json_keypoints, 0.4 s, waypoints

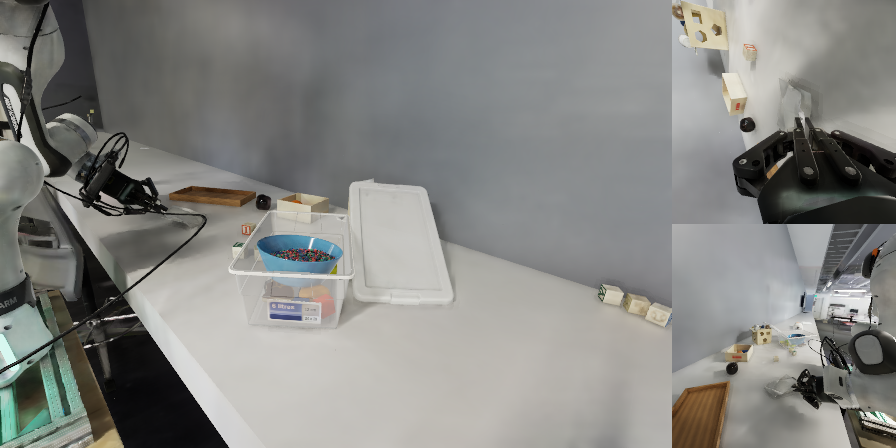R 376 301 46, 72 -38 -58, -51 27 -81, 9. Camera 62 -741 353, 68 66 -32, 71 -70 5
{"arm": {"points": [288.9, 346.3, 115.9, 382.9, 297.1, 57.9, 368.2, 304.9, 34.6]}}

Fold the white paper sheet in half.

{"arm": {"points": [291.9, 350.1, 117.3, 383.9, 301.5, 56.6, 373.8, 306.9, 40.2]}}
